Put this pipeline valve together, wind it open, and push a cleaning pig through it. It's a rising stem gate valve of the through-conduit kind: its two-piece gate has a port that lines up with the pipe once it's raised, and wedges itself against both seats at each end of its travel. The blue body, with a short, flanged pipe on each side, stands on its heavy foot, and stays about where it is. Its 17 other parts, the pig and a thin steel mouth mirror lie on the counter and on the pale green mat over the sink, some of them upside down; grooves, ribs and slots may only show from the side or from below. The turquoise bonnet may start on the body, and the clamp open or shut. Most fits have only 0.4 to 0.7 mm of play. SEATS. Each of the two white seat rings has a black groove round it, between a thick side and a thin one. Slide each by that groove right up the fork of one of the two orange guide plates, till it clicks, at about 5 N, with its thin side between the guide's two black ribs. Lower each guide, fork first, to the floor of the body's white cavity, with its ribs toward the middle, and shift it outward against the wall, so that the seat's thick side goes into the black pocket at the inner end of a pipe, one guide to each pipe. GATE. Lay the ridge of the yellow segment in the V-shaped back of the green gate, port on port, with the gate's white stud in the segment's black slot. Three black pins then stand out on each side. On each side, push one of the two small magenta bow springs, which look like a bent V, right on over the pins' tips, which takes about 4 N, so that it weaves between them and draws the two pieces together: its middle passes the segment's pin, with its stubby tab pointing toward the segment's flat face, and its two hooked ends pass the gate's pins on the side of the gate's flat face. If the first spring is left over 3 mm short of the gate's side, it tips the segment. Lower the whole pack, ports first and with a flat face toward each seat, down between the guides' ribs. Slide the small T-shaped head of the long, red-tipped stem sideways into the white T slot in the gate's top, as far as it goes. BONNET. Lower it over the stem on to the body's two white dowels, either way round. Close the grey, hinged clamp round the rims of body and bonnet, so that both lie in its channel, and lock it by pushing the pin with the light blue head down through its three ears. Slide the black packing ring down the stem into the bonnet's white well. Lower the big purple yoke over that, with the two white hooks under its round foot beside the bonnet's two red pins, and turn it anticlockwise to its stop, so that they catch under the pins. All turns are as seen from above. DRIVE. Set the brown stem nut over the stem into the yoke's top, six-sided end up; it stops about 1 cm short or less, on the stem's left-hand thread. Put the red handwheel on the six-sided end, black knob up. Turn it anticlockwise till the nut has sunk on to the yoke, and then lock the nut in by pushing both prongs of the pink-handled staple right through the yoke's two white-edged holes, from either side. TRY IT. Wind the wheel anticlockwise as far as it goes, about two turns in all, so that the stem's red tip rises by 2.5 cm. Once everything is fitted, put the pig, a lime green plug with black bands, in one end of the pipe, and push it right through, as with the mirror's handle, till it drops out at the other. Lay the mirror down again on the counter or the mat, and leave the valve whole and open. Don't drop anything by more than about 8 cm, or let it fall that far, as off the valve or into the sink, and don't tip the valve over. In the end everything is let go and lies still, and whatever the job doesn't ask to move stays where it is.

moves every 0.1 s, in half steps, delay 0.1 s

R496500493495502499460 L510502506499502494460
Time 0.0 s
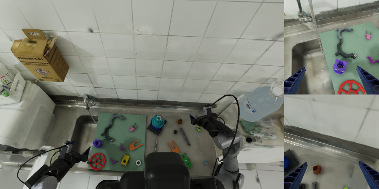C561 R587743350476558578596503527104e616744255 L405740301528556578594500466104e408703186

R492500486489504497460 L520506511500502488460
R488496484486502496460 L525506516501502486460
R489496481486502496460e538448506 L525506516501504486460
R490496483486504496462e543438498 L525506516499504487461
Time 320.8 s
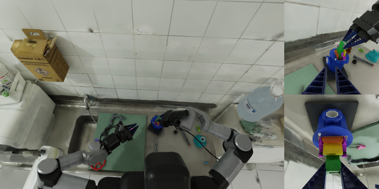C561 R523761344457586527446500416026e613701288 L488748332576520562565473429019e390692258

R499530498
R500526500
R500522500
R500514500
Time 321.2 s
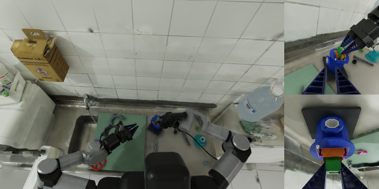C561 R523766344457586527446500416026e613704288 L488748332576520562565473429019e390692258

R500512500
R500512500
R500512500
R500508500
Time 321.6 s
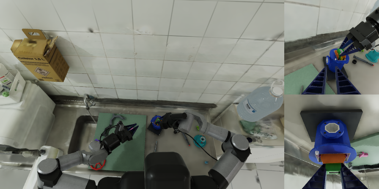C561 R523768344457586527446500416026e613705288 L488748332576520562565473429019e390692258

R500508500
R500510500
R500508500
hold
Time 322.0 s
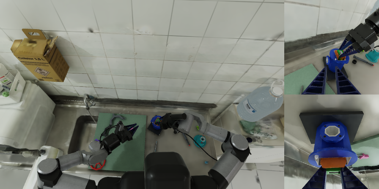C561 R523770344457586527446500416026e613706288 L488748332576520562565473429019e390692258

hold
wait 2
R500500500500500500514
hold
hold
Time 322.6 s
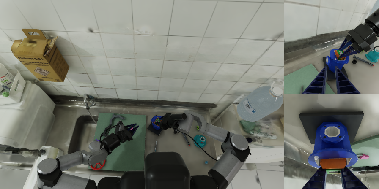C561 R523770344457586527446500416037e613706288 L488748332576520562565473429019e390692258

R502500499500500500492
R502500499500500500491
R500500500500500500494
hold
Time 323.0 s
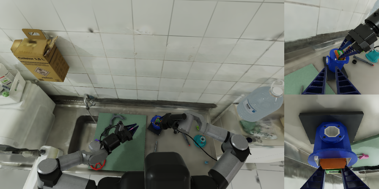C561 R523770344457586527446500416030e613706288 L488748332576520562565473429019e390692258

hold
hold
R506488499
R511476496
R517466490503498498500
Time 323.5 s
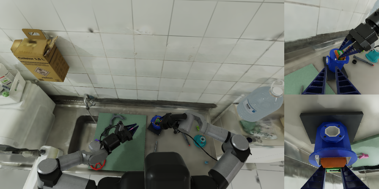C561 R524768344457586527446500416030e614704287 L488748332576520562565473429019e390692258

R520460486505496497500
R524472486509484492500
R526488490515474487500
R527496487516472484500
